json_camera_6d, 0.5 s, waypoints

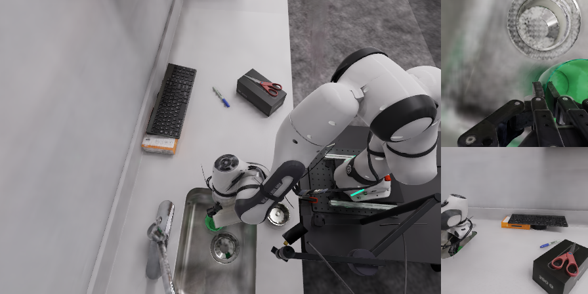R 13 280 933, -1 69 72, -96 19 -20, 5. Camera 1030, 0 -45 -89
{"arm": {"position": [0.013, 0.280, 0.933], "rotation": [0.276, 0.699, -0.660, -0.961, 0.192, -0.198], "gripper": 0.005}}

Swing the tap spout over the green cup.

{"arm": {"position": [0.003, 0.226, 0.818], "rotation": [0.277, 0.697, -0.662, -0.961, 0.196, -0.196], "gripper": 0.033}}
